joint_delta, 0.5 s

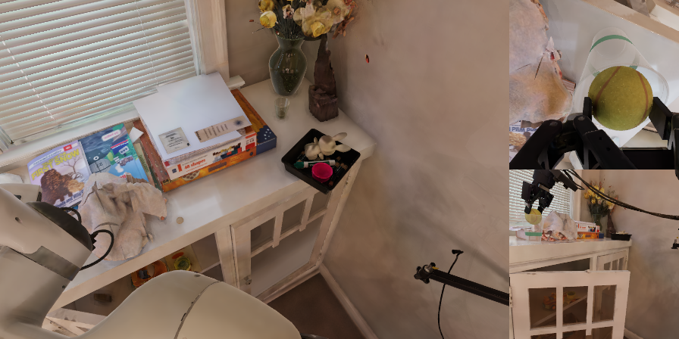R joints -17 41 40 -67 -33 123 15, 820 129 509, 39 6 -92, -16 99 0, 58. Camera 307 4 1153, 45 -43 -78, -69 -72 1

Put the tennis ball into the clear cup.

R495504509498488506508515
